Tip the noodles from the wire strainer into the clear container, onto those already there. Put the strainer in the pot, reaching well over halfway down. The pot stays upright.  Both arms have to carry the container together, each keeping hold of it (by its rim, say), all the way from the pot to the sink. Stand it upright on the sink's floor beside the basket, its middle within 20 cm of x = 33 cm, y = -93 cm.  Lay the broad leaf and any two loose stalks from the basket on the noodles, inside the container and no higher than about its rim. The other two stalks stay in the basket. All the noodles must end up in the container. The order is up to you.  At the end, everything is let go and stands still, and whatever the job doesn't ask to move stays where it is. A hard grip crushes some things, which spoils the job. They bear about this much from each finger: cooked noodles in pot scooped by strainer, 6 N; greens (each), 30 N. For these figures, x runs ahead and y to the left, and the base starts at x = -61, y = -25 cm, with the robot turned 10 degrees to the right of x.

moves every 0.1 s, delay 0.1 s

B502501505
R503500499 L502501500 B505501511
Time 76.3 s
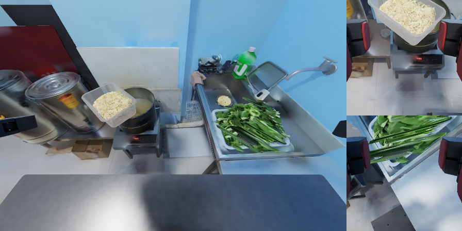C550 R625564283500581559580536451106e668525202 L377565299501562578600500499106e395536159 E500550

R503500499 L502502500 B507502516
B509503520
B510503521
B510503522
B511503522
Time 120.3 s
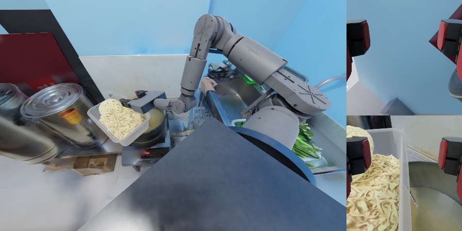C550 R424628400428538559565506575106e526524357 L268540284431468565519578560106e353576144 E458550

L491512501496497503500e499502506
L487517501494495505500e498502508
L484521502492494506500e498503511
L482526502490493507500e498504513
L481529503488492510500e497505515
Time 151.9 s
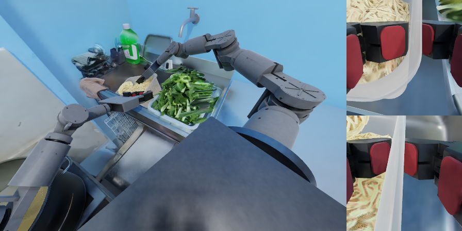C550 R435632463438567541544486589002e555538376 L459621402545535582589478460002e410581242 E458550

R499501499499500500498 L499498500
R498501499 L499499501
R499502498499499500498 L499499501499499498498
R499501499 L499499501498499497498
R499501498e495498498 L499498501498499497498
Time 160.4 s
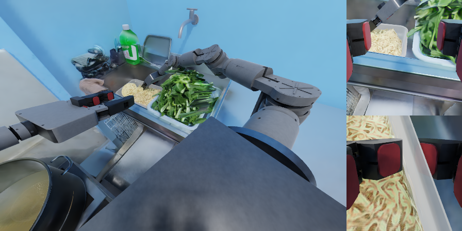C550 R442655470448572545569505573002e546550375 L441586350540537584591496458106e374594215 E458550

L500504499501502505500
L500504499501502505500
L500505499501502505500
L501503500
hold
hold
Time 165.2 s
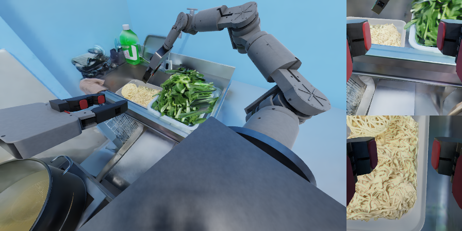C550 R455616448448581528539493592082e562519370 L438580337539542582590501457106e372590215 E458550

R503493495500497498509
R504491493500496497515
R504490492500495497500
R504489492501495497507
R504493495500498498506 Le505501504
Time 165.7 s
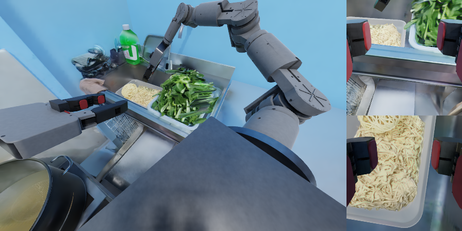C550 R456611444450583524531491595094e560517369 L438580337539542582590501457106e373590216 E458550

R503492495500497498504 Le506502504
R503490493500496497510
R504490492500496497500
R504490492500495497500
R503493495500497498508
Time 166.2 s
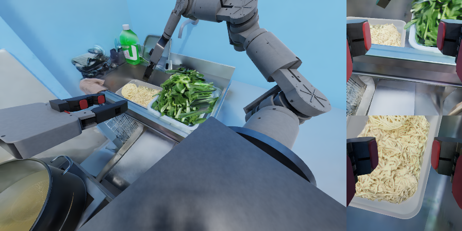C550 R458606441451585521522489597093e558516367 L438580337539542582590501457106e374591216 E458550

R503493495500497497511
R504490494501496497500
R504491491500495497500
R505490492500496497509
R504494493500497497500
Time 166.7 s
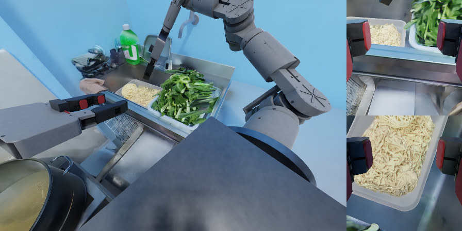C550 R459600438453587518514487598097e553516366 L438580337539542582590501457106e374591216 E458550

R503493494500497497508 Le505501504
R504491493500496497515 Le505501504
R505490491500495497500
R505490491500495497507
R503494493500496497500
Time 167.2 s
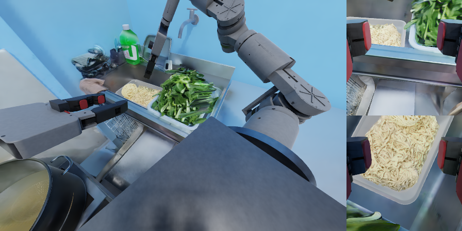C550 R461595434456589514504486599104e546516364 L438580337539542582590501457106e375592217 E458550

R504493494500496497500
R505492491500495496511
R506489491500495496500e492489497 L500498500e507497497
R506491492500494496500
R504492495500496497500 L500502499
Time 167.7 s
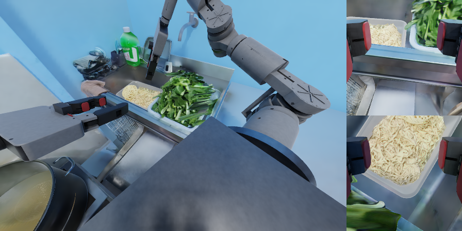C550 R459597428460591510493485599104e535520361 L434584336539542582590500457106e373596214 E458550

R505492494500496497505 L500502500
R507492492500494496500 L500506500
R507490491500494496500 L500505499
R507491492500494495500 L500506500
R505493495500496496500 L500504500e510501494
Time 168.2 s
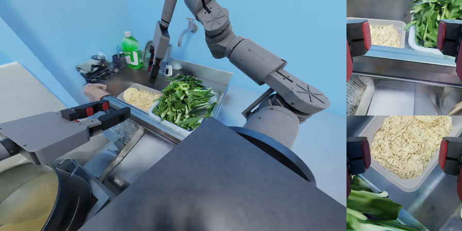C549 R462599426463593507482485597106e535521363 L436590338539542582590500457106e376600213 E458550

R505493494500495497500 L500505499e511502493
R507493492500494496500 L500507500
R508490491500494495500 L500506500
R508491491500494495500 L500507500
R506492495500496497500 L500504500
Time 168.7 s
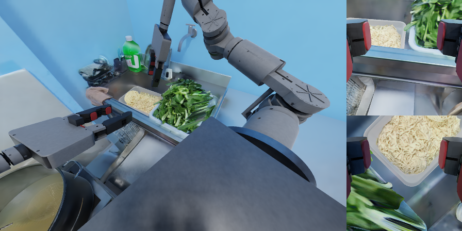C549 R465602420469595504469486594106e533520362 L435597337539542582590500457106e379605208 E458550

R505493495500496497500 L500504499
R507493492500494496500 L500507499
R508491491500493495500e496483499 L500508500e513499488
R508490492500493495500 L500505500e512499493
R506493494500496497500 L501504499
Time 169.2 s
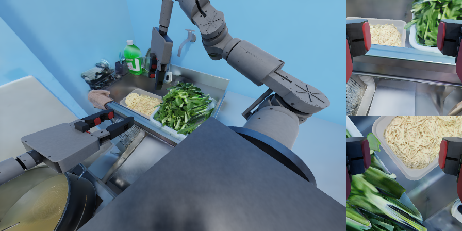C549 R467606418474597502458487590106e531522362 L435605337538542582591501458106e382611204 E458550

R506493493500496497500e497493496 L500504500e504500496
R507492492501494496500 L500508500
R507491491500493495500 L500508500
R507491492500494495500e495482498 L500506500e511494487
R505493494500496496500 L500502500
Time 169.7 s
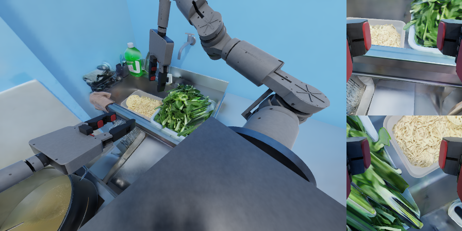C550 R471610410481598500447489584106e528525357 L434613335540542582590501456106e381617200 E458550

R506493494500496497500
R508493492500495496500 L500506500
R508492491500494495500 L500506500
R508492492500493495500 L500504500
R506493495500496497500 L500502499
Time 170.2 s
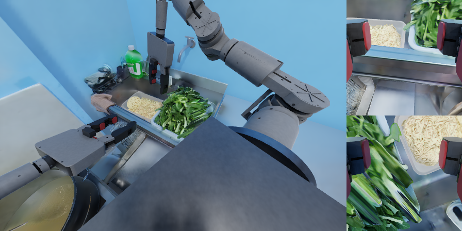C550 R474611407487599499437493577106e526524356 L434616336540542582590501456106e383620199 E458550

R506496494500497497500 L500503500e507503501
R509497492500496497500 L500504500e508503501
R510497490501496497500 L501503500
R510497491501496497500e525473502
R510500491501496497500e532467505 L500503500e505499498
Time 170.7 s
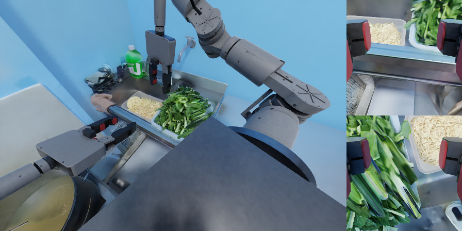C550 R478611401493600497430497571106e528520355 L434618336540542582590500456106e384620199 E458550

R510498492501497498500 L500497500
R510498494501498498500
R510499494501498498500
R509500494
R508500496500499499500
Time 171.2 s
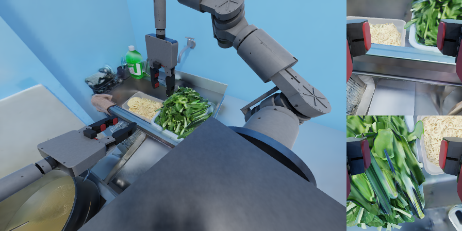C550 R483611396495600498426498567106e539512356 L434619336539542582590501456106e385621199 E458550

R508500496e504493496
R507500496501499498500e504492495
R505500495
R506500497501500499500 Le506501503
R505500498 Le507501504
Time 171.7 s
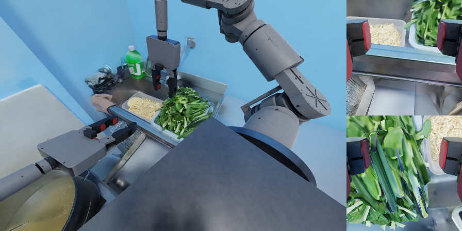C550 R485612394497600498424499565106e542508356 L434618336539542582590501456106e385621199 E458550

R505500499500500499500
R505500498
R504500498500500499500
R504500499
R504500499501500499500
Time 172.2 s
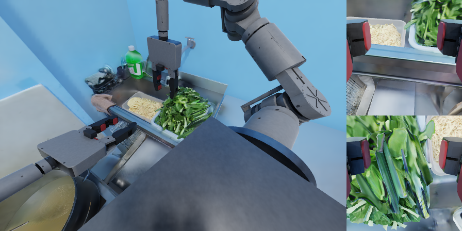C550 R487612392498600498423500563106e544507355 L434618336540542582590501456106e386622199 E458550

R503500499
R503500499
R503500500500500499500
R503500500 Le506501503
R503500500 Le506501503
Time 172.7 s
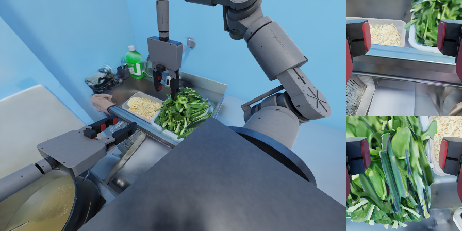C550 R488612392498600499422500562106e546506355 L434618336539542582590501456106e387622199 E458550

R503500500
R503500499
R503500499
R503499500501500499500
R503499500
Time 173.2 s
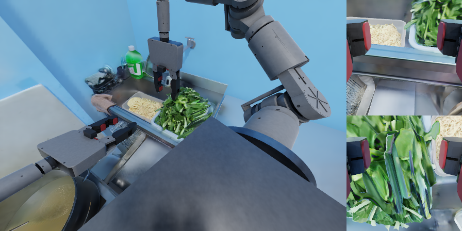C550 R489612390499600498421500562106e547505355 L434618336539542582590501456106e388622200 E458550

R503500500
R503500500
R503500500
Le505500503
Le505500503
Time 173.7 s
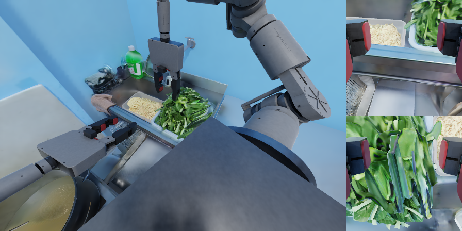C550 R490612390500600499421501561106e547505355 L434618336539542582590501456106e388622200 E458550

R501500502
hold
hold
hold
hold
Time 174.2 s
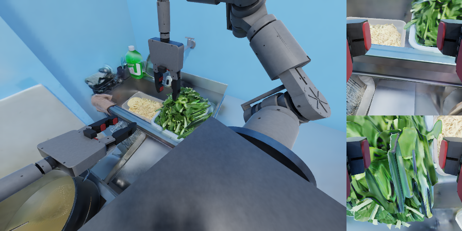C550 R490612390500600499421501562106e547505355 L434618336539542582590501456106e389623200 E458550

hold
B501500506
B501500511
B501500516
B501500519
B501500521
B501500522
B501500522
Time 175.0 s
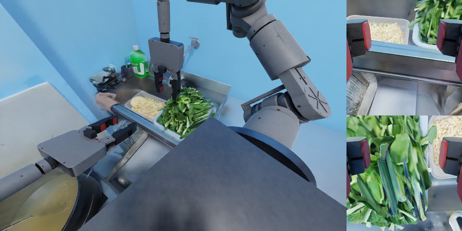C550 R491613389500600499420501560106e549505355 L436619335538542582591501458106e394623197 E458550

B501500522
B501500522
B501500522
B501500522
B501500522
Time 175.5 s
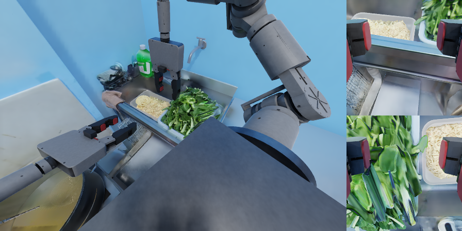C549 R491613396500600499419501559106e549506363 L437619340536542583591501460106e397624202 E458550

B501500522
B501500522
B501500522
B501500522
B501500522
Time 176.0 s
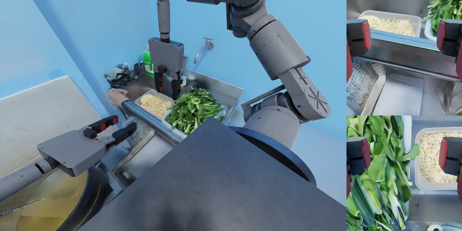C549 R490610391500600499420501560106e548502357 L435616336537542583591501458106e394620199 E458550

B501500522
B501500517
B501500511
B501500507
hold
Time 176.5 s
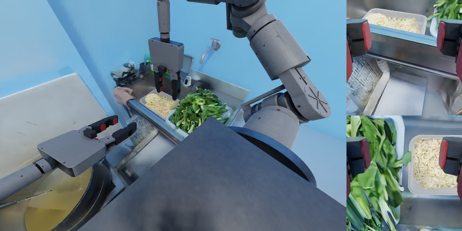C549 R491610391500600499420501560106e549502357 L436616337538542583591501458106e394620200 E458550

hold
hold
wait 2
R517505503498503496500e494507504
R554517509494511486500e487522513
R579522507491518480500e481533519
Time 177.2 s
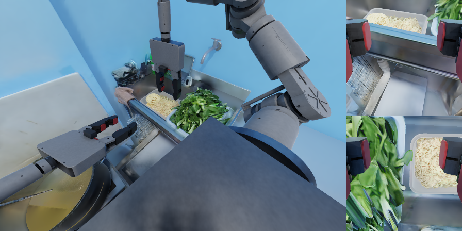C549 R501612394508600495425509566106e548505359 L436616337538542582591501458106e394620200 E458550

R568517499492516482500e486528515
R530506497496507492500e494513506
R507502498
hold
hold
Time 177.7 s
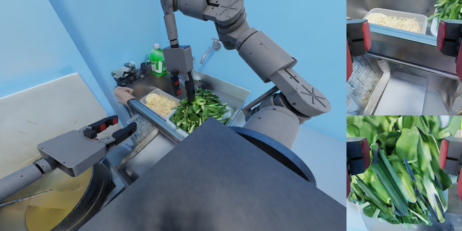C549 R519617394523596486438525574106e544513363 L436616337538542582591501458106e394620200 E458550

hold
hold
R500504500
R500509499501500499500
R501511498501500499493
R501510499501500499493
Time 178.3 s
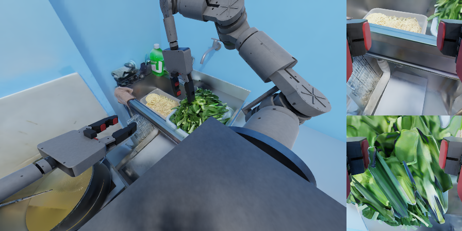C549 R519620393523596487438525574090e544513364 L436616337538542582591501458106e394620200 E458550

R501507500501500499508
R501506499500500499496
R502507499500500500491
R501506499500500500512
R501505500500500500493
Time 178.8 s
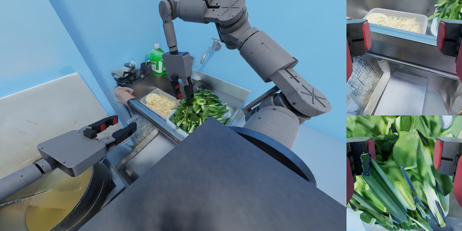C549 R520624393525596487438526574094e545513364 L436616337538542582591501458106e394620200 E458550

R501505499500500500492
R501505499500500500514
R501505499500500500491
R501504500500500500493
R501503500500500500515
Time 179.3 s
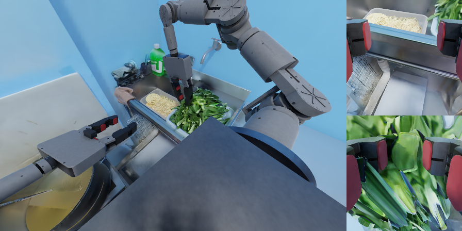C549 R520626393524596488438525575070e546513365 L436616337538542582591501458106e394620200 E458550

R501503500500500500496
R501503499500500500494
R501503499
R501502500500500500485
R500502500500500500476
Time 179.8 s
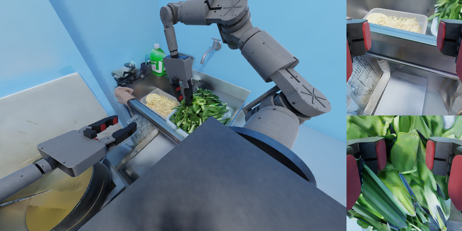C549 R520627393524596488438525575048e547513365 L436616337538542582591501458106e394620200 E458550

R500503500
R501502499500500500494
R501502500
R501502500500500500481
R501502499500500500480
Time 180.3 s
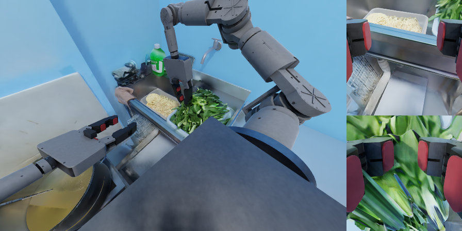C549 R520629393523597489437524574011e548513365 L436616337538542582591501458106e394620200 E458550

R500503500501500500518
R501502500
R500501501500501500512
R501501500499501500478
R502502499500500500484
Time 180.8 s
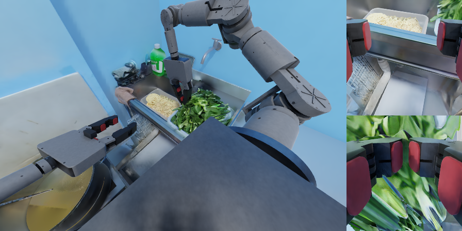C549 R520630393524597489438524575011e548513365 L436616337538542582591501458106e394620200 E458550

R501502499
R501502499
hold
hold
hold
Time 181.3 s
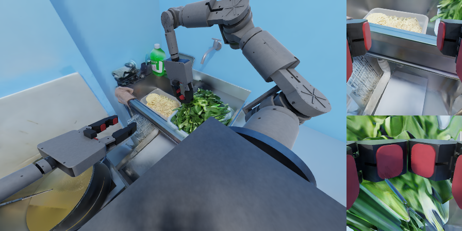C549 R521631392524596488438525575001e548513366 L436616337538542582591501458106e394620200 E458550

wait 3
R499495501
R497491501
R497488501500500500529
R497486501500500500529
R497486501500500500527
R496486501500499500536
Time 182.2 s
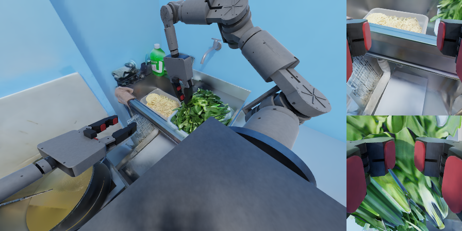C549 R520625393524596488439524575032e547513365 L436616337538542582591501458106e394620200 E458550

R496486501499499500540
R496486501499500500511
R497488501500500500507
R498488501500500500535
R497487502500500500540
